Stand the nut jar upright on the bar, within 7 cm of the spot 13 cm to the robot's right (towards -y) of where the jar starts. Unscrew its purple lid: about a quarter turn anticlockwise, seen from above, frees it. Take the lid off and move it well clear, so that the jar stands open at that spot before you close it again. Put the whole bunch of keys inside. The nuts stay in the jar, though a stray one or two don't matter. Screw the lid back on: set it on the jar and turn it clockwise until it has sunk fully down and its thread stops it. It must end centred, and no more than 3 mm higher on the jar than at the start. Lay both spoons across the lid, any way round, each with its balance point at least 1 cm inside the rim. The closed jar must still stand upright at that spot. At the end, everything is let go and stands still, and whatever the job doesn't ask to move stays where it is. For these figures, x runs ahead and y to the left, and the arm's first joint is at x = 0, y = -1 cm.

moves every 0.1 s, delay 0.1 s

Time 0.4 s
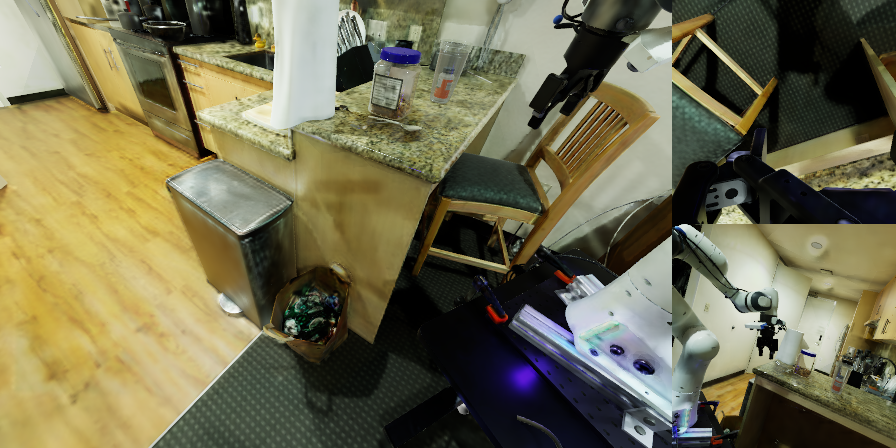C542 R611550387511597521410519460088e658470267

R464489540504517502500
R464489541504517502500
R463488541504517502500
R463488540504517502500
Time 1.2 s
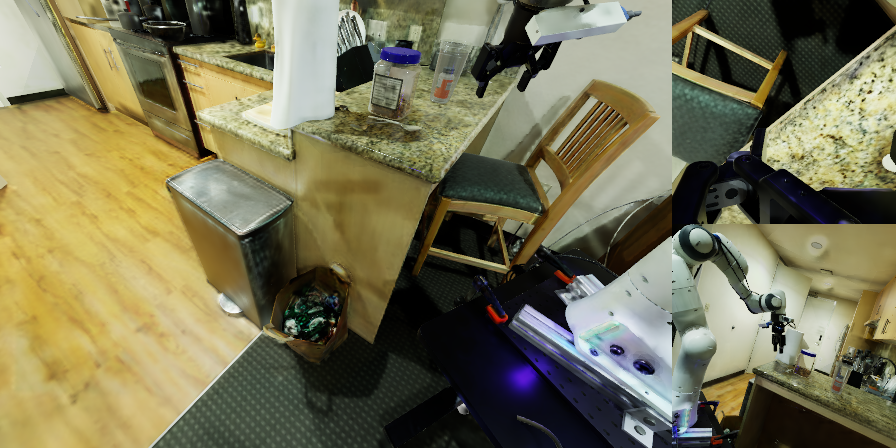C542 R592544407514595528402517492088e642459287

R465488543506517501500
R465487543506516501500
R465487543505516501500
R465487543505517501500
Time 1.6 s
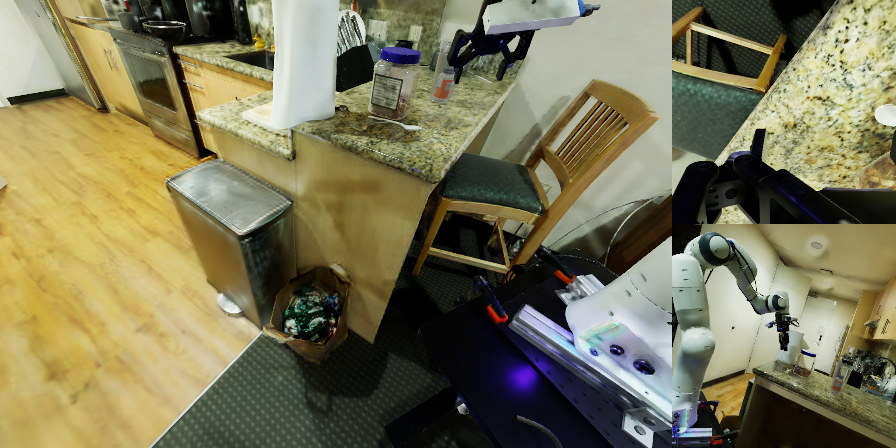C542 R582541417517593532401515508088e635457298

R466487541505517501500
R466487540504517501500
R466487540504517501500
R467487540504517501500
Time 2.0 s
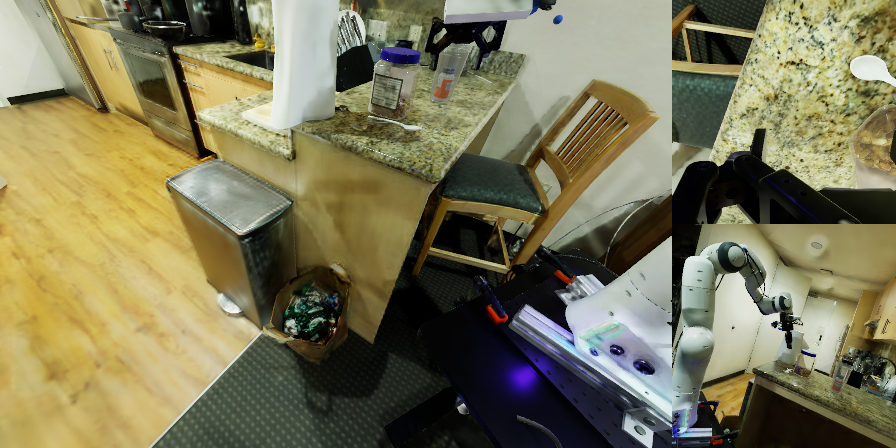C542 R572538428520592535404512523088e631457311

R466487541504518501500
R466487541504518501500
R465488540504517501500
R464488540504517502500
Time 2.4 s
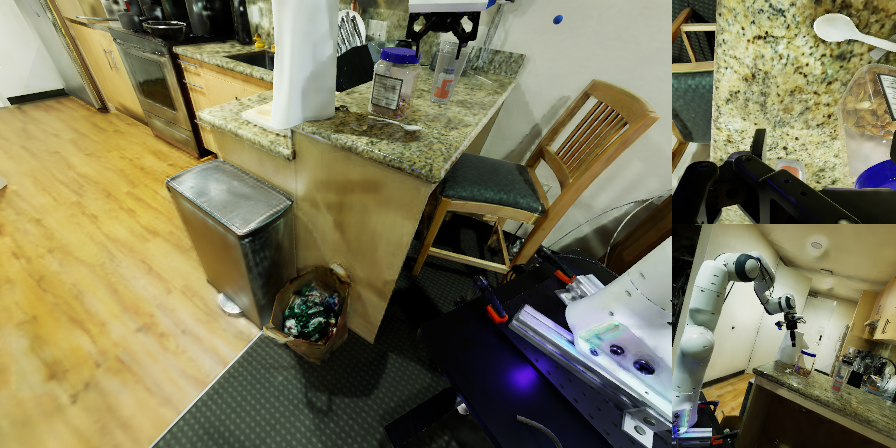C542 R563534440525589537409508541088e626460327

R463489539504517502500
R464489537504517501500
R472492528503513501500
R476493525502511501500
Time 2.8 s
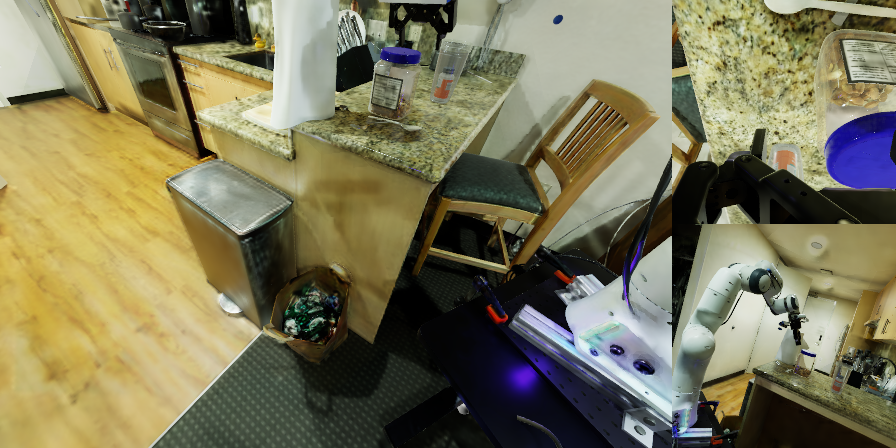C542 R555531449528588538415504553088e621464339

R480493522502510500500
R483492520502509500500
R485492518502508500500
R489494514501507500500
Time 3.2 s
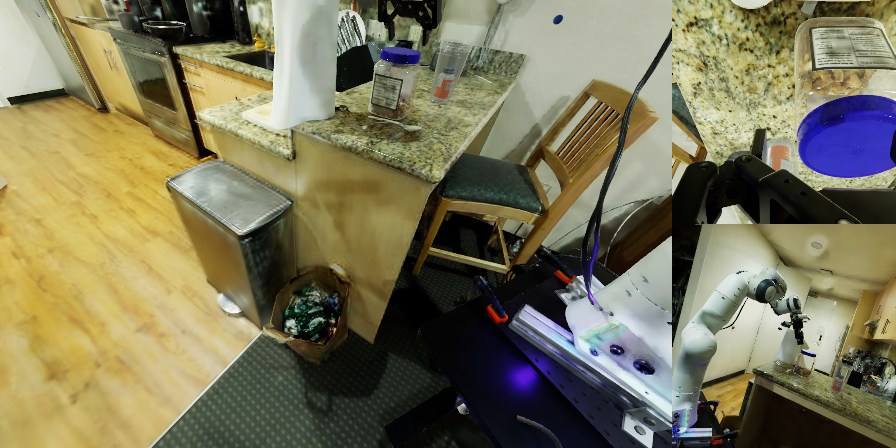C542 R548530455530588538420501560088e616470348

R492495512501506499500
R493495511501506499500
R493495510501505499500
R493495510501505499500
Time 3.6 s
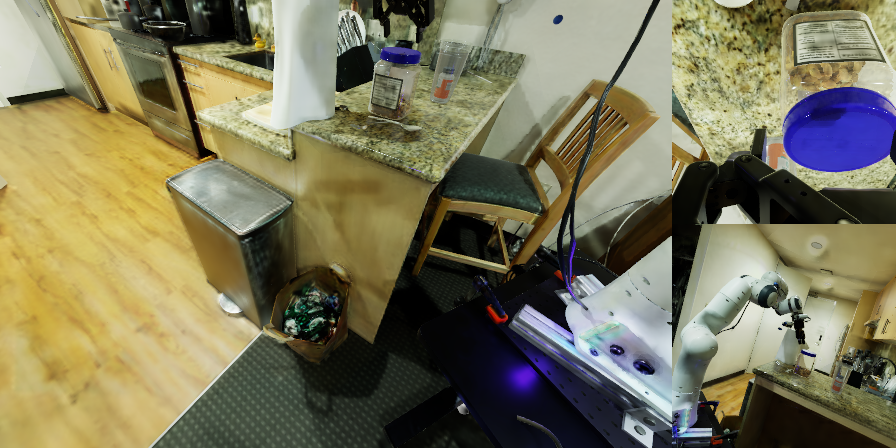C542 R546529458531587537422500563088e614473351

R494496509501505499500
R494496509501505499500
R496496507501504499500
R498497505501503499500
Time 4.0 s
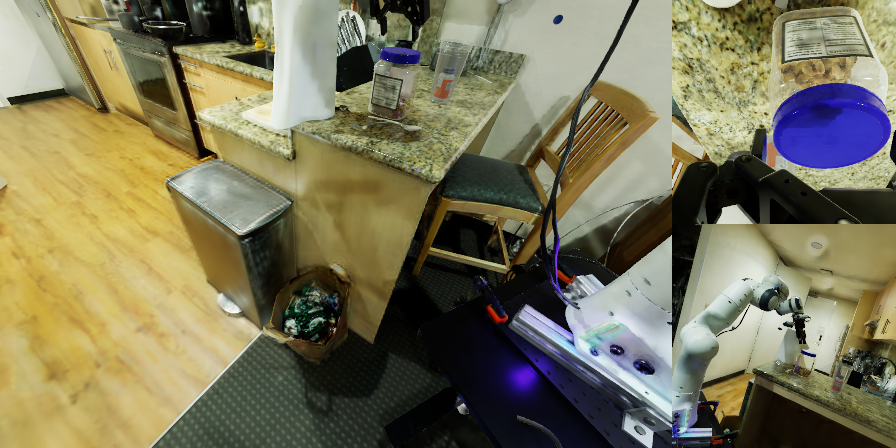C542 R544528460531587537424499565088e611476354

R500497503501503498500
R501497502501502498500
R502497501
R502497501
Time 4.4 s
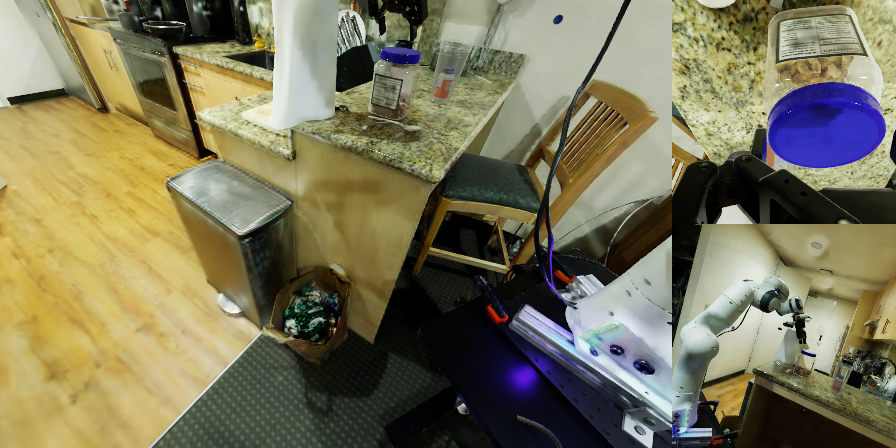C542 R544528461532587537425499566088e610477354

R501497501
hold
hold
hold
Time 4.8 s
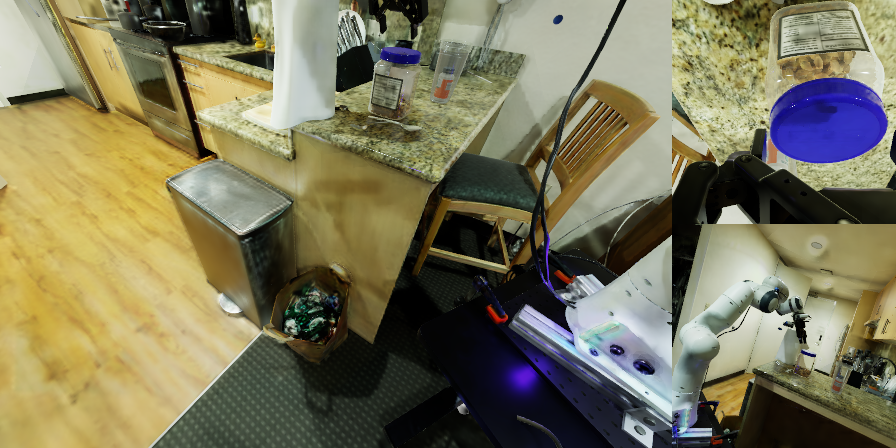C542 R544528461533586537426500567088e609477354

hold
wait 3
R497513500
R494526501
R492536503
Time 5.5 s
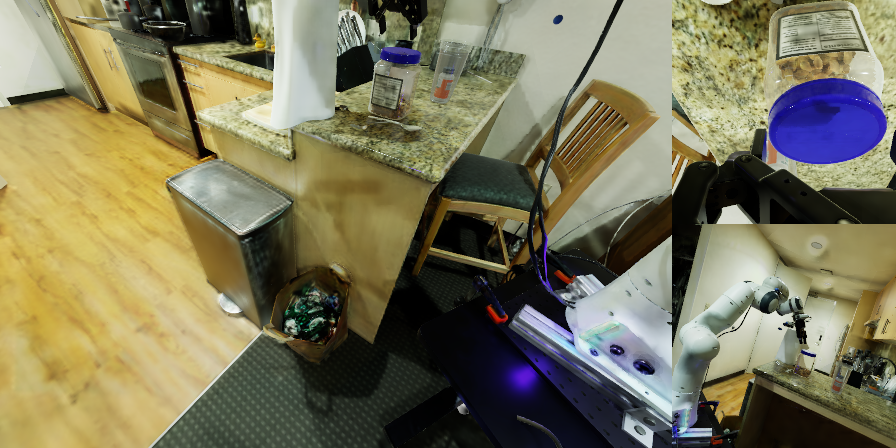C542 R544529461534587537426500567088e608478355

R491542505
R497533509
R503522511
R513509513
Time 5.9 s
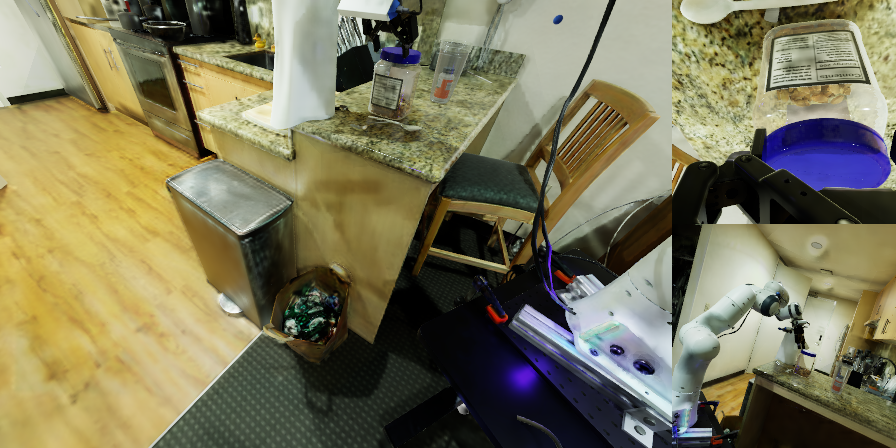C542 R542539462535587536426502568088e607481357

R521502514
R528500514
R535500513
R539500512
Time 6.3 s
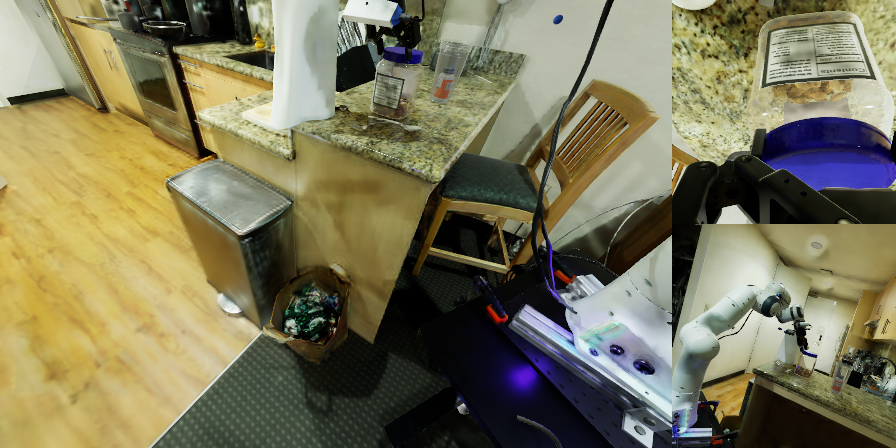C542 R547541467535586537427500569088e609481358

R541500510499497501500
R539500507499497501500
R534500503499497501500
R529501500499497501500
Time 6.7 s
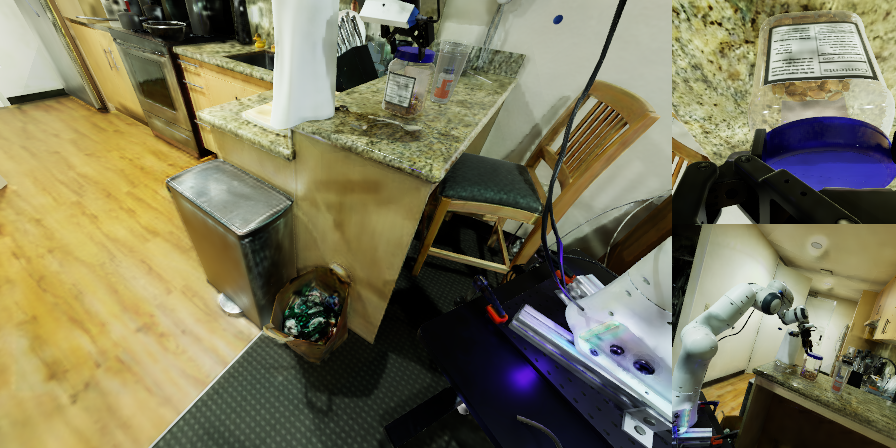C542 R557540472536586537428500569088e613478358

R520501496498497502500
R517502495498497502500
R515501495498497502500
R515502496498497502500
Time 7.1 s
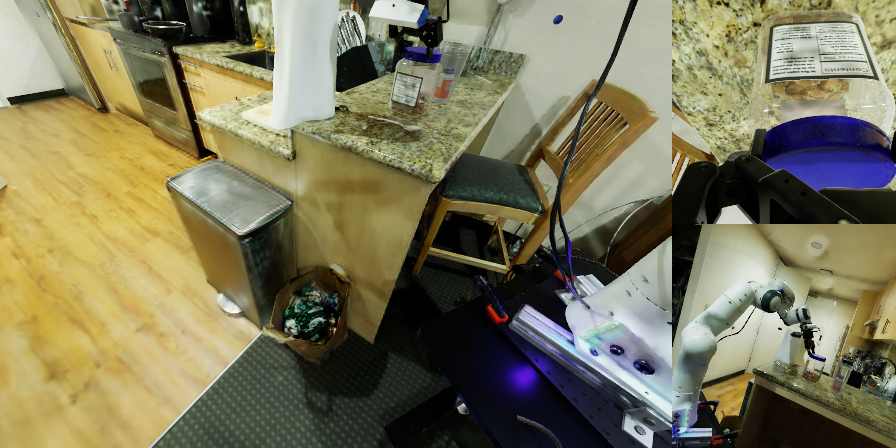C542 R562540474536586537428500569088e616477358

R515502497498497502500
R515502497499497502500
R515502497499497502500
R513502495499497502500
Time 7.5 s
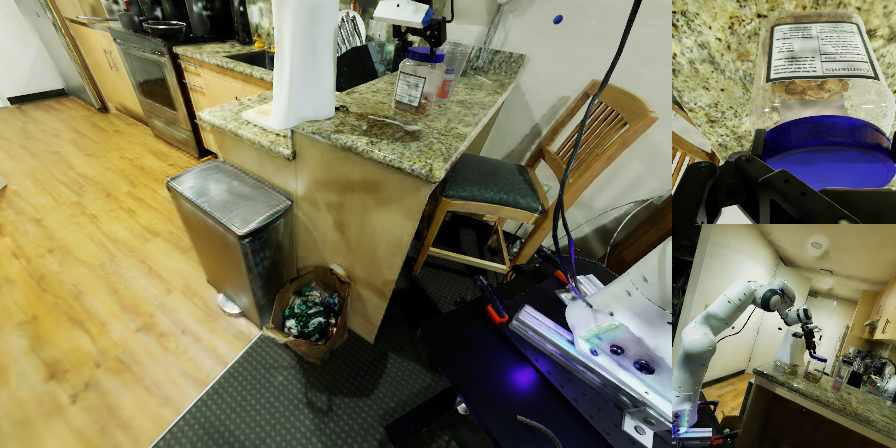C542 R565540475536586537428500569088e617476357

R511501494498497502500
R510501494498497502500
R508501494498497502500
R507501494498497502500
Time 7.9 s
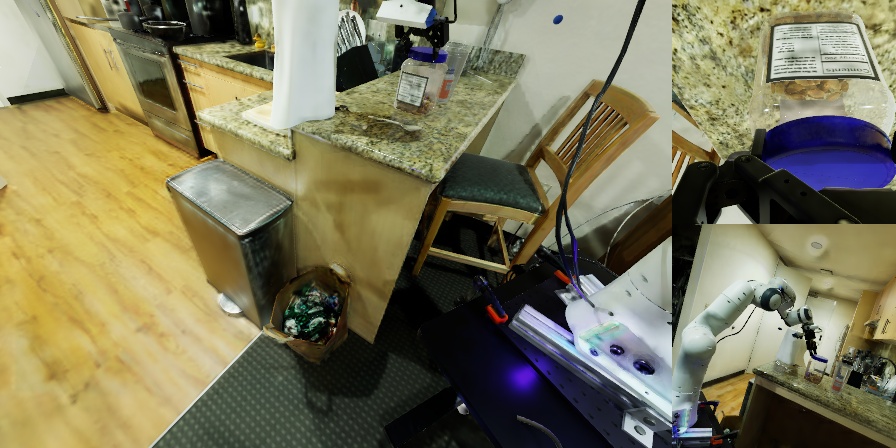C542 R567540476536586537428500569088e617476357

R506501493499497502500
R506501493499497502500
R506501493499497502500
R506501493499497502500
R506502493498498501500
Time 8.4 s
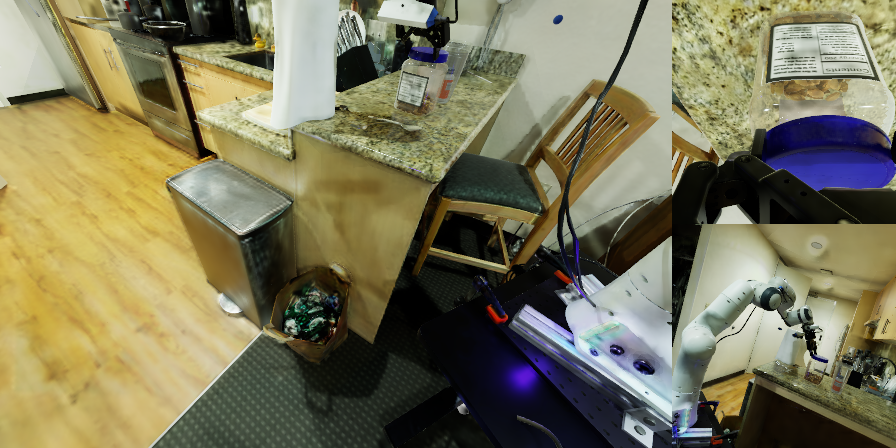C542 R567540476535586538427499568088e618475356

R505503493
R503504495
R500505497
R499505498
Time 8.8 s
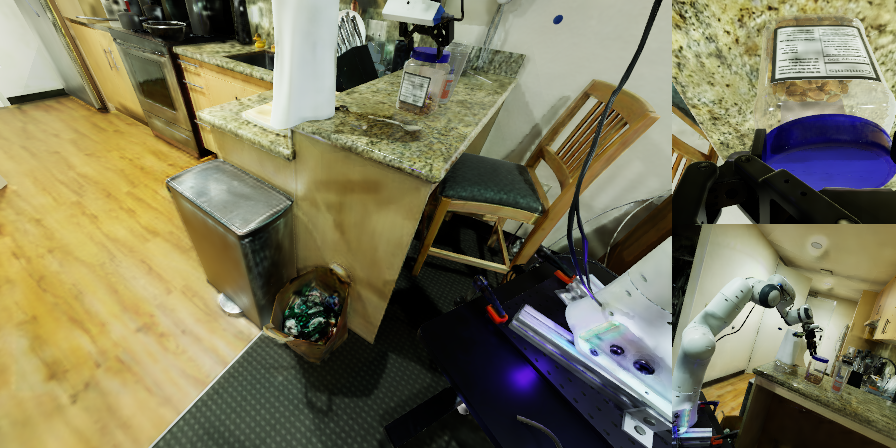C542 R569540474533587537426500567088e619473354

R499504500
R498502501
R498500502
R498499502
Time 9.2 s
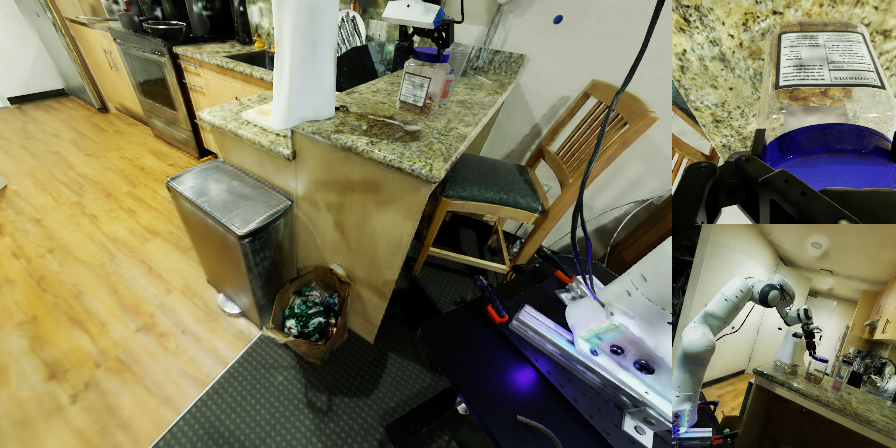C542 R569541473534587537426500567088e620473354

R498499502
R498499502
R498499502
R498499502
R498499502
R498500502
R498501502
R498501501
R498502501
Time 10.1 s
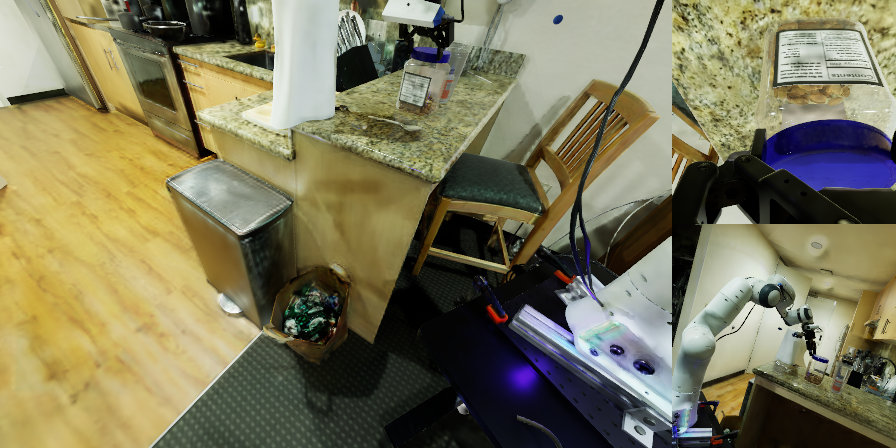C542 R569540474533587537426500567088e619473354

R499502500
hold
hold
hold
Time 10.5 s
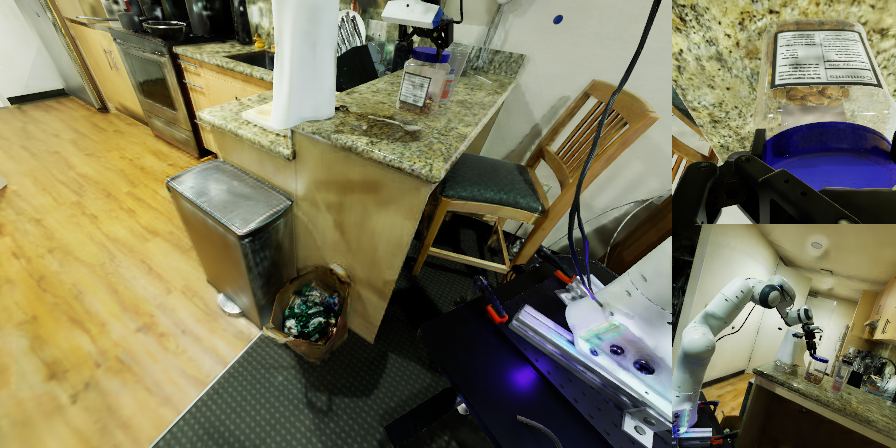C542 R569541474533587537426500567088e619473355

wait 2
R499488498
R498477497
R499470497
R501467497
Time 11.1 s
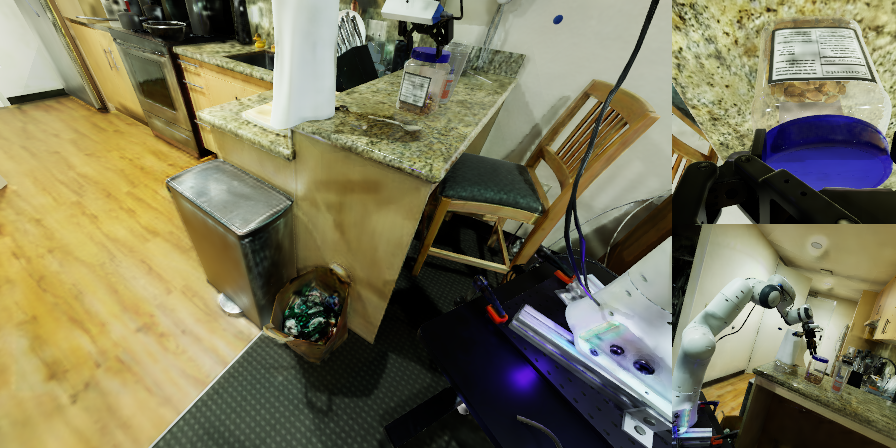C542 R567537474533587537426499568088e619473355

R508476505500499499495
R514486512500499499495
R520495518499499499492
R524500523
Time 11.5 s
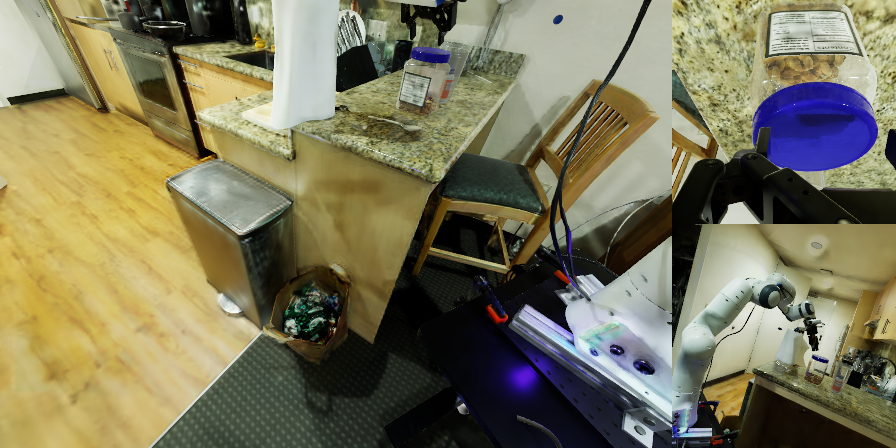C542 R569531476533586538426499567083e619474355

R519502519
R516504519
R513505517
R511504515
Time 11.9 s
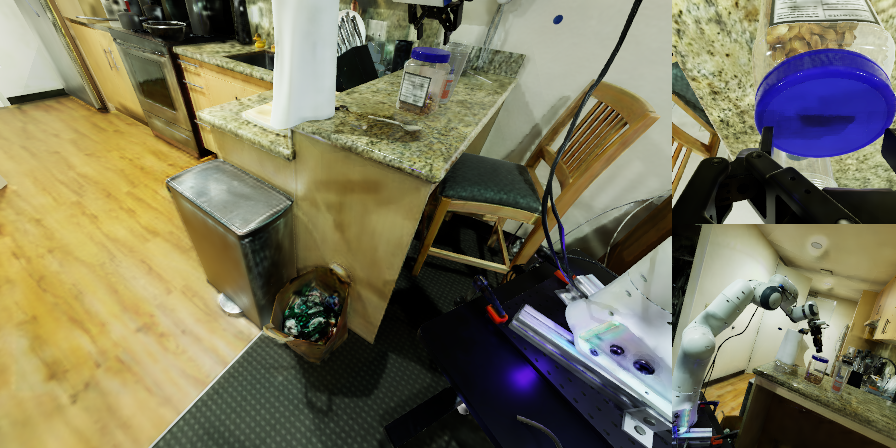C542 R574531481534587537426500567079e620475357

R509506512
R507508510
R505509508
R503509507
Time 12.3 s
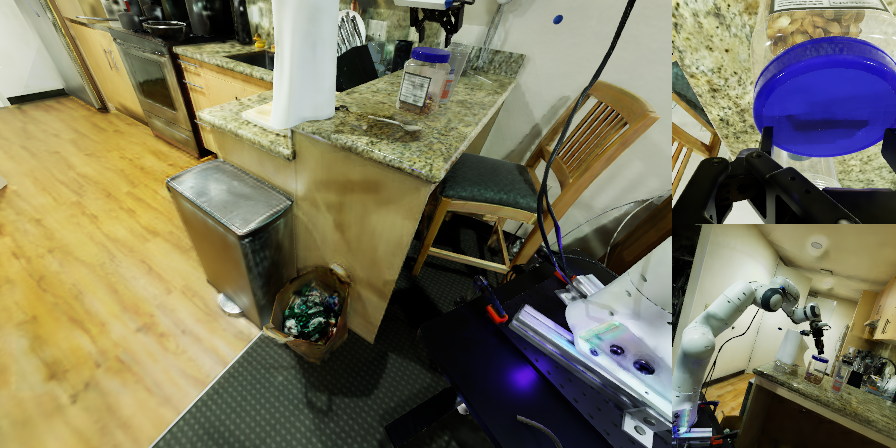C542 R576533483534587536426501568079e620476359

R503510506
R504510506
R504510505
R505508504
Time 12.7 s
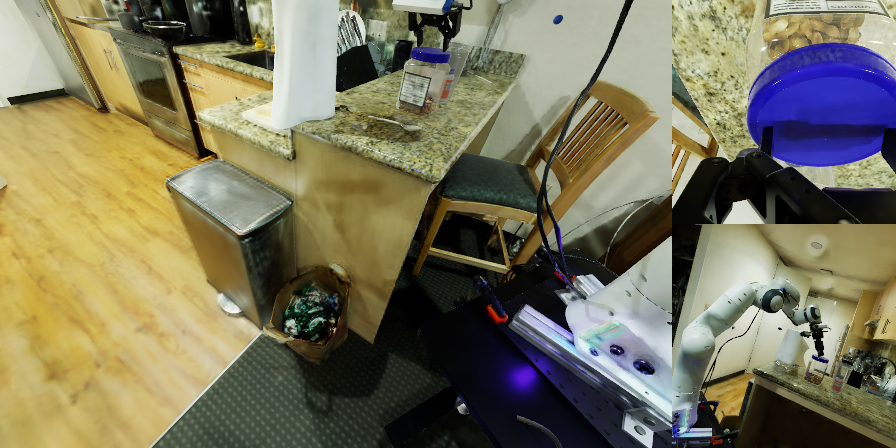C542 R576536483534587536426501567079e619477360

R505505503
R505504502
R505504502
R505504502
R505504502
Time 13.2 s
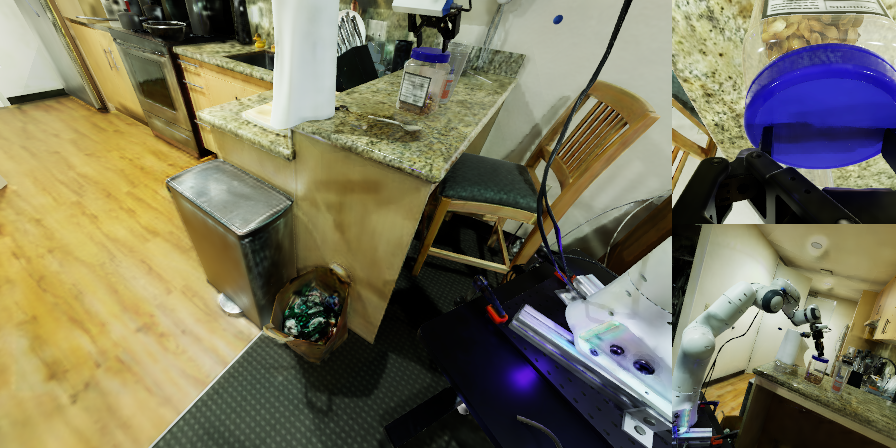C542 R575536484533587536426500567079e619477360

R505504501
R505504500
R504504499
R504504498
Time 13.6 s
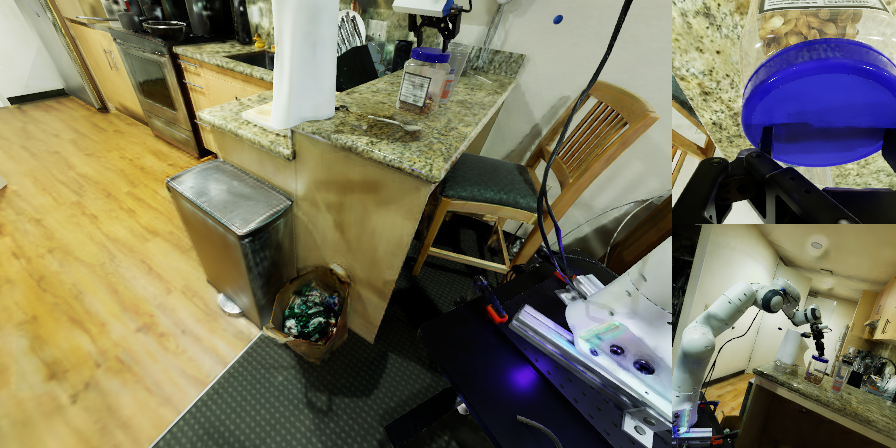C542 R576536485533587537426500567079e620477360

R504504498
R504504498
R503504498500491499500
R502505499500483499500
R502505498500476499500
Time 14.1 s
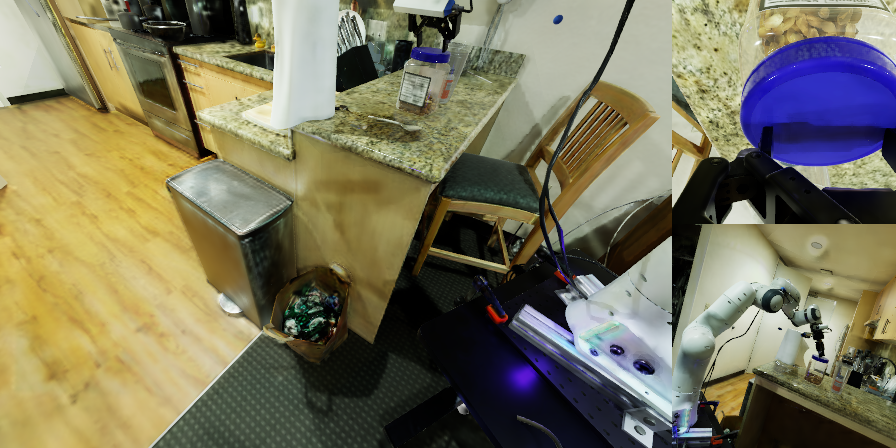C542 R576536486531587539423500564079e620476359

R502505496500474500500
R501505492499472500500
R501505490498472500500
R501505488498471499500
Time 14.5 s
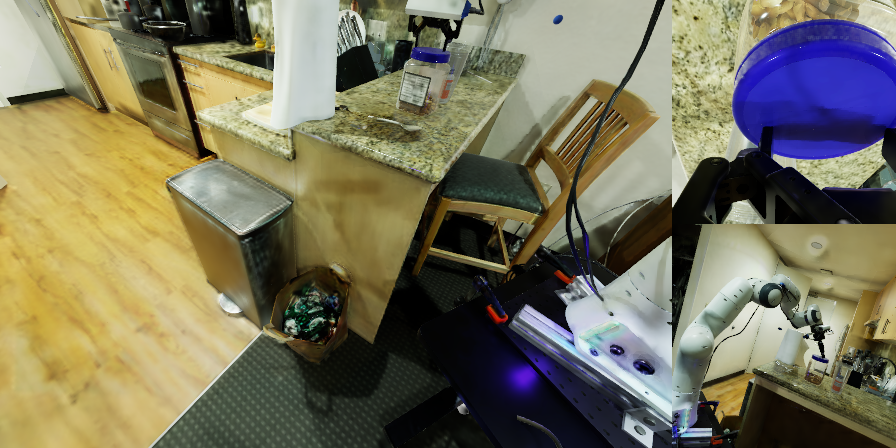C542 R575536488518586548408498538079e625472355

R501505488498471499500
R501505488499471498500
R502505488499472498500
R502505488499472498500
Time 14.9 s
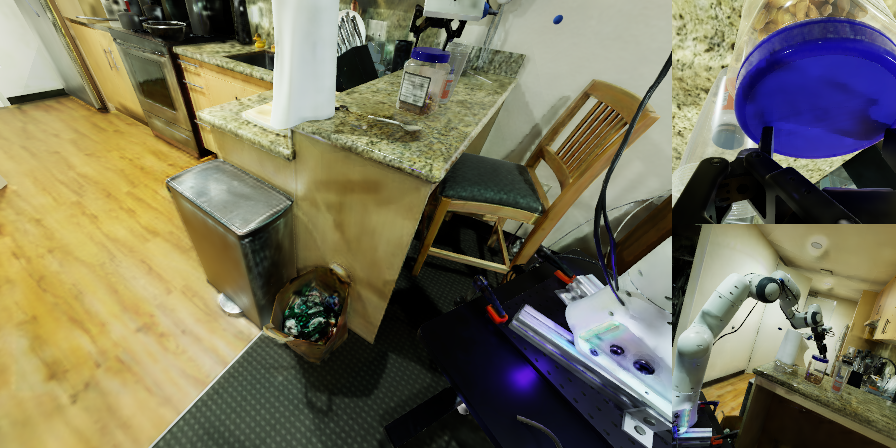C542 R574536488503586551400498509079e629469352

R502505488499472498500
R502505489499471498500
R502505489499471498500
R501505490499471498500
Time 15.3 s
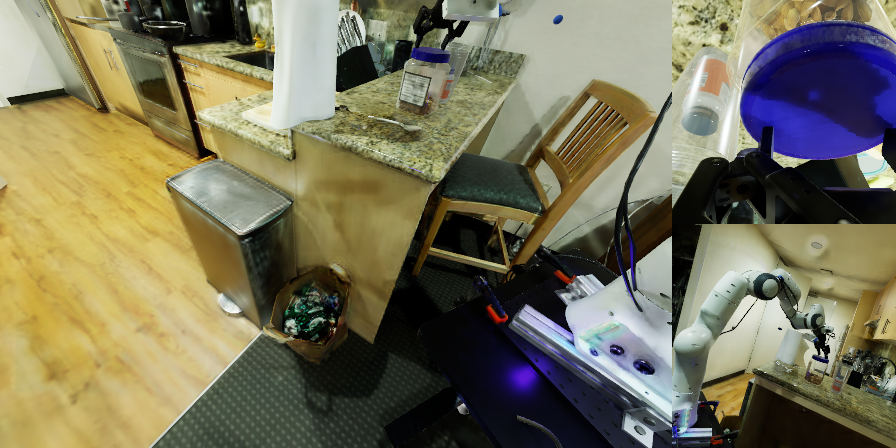C542 R573536487490586551401498484079e633467350

R500505490499471498500
R499505490499471498500
R498505490499470498500
R497505491499470499500
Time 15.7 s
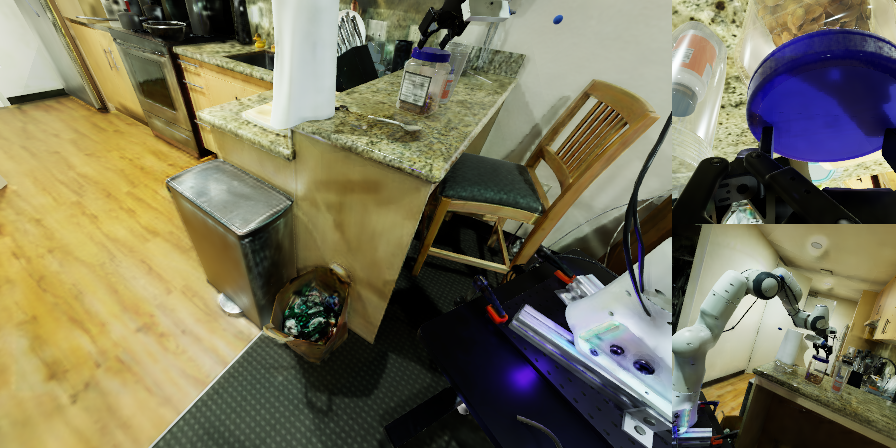C542 R573536486476586545412499453079e636467350

R497504493499470499500
R496504493499470499500
R495504494498470499500
R495504494497469499500
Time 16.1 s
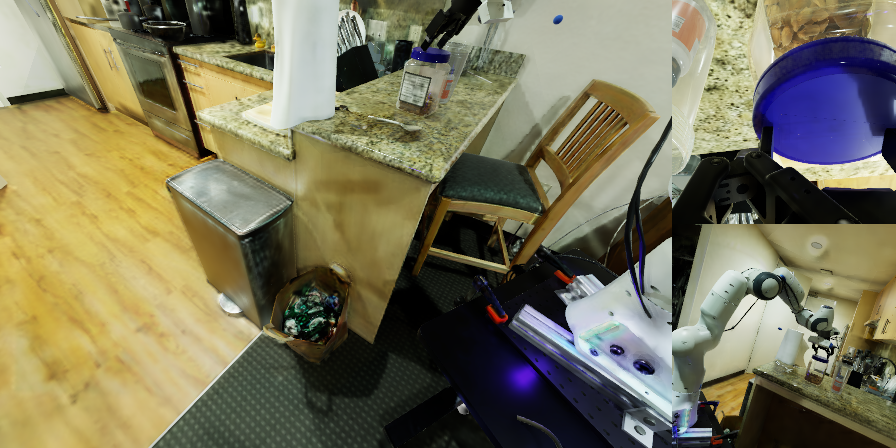C542 R573536485465585538428501431079e640468351

R494504495497468499500
R494504496497476500500
R495504497497485500500
R496504497497491500500
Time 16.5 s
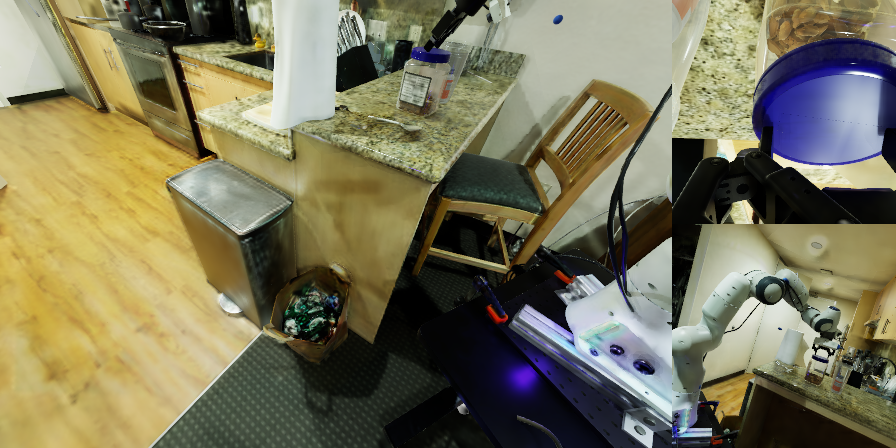C542 R573536484458586530444502417079e642469354

R497504496498494500500
R498504496498495500500
R498504496498496500500
R498504496498496499500
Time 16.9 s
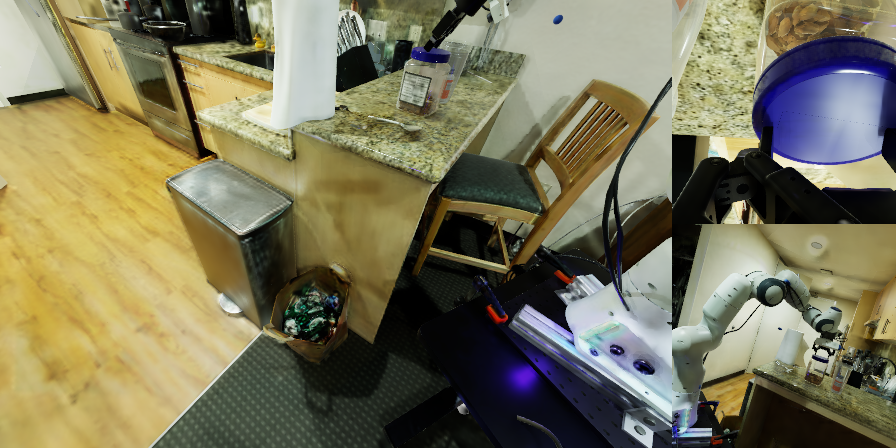C542 R572536485457586528447501415079e643470355

R498504496498496499500
R498492496498494499500
R498480496497492499500
R498472496500494496500
R498465499504496494500
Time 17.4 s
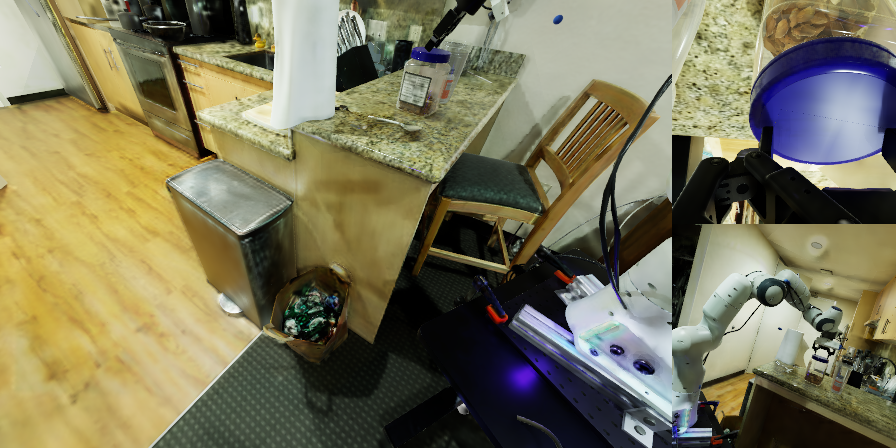C542 R573534484457587526450501413079e642470355

R496470496509500489492
R496477491512503484492
R494484485514506481488
R495489482516509479494
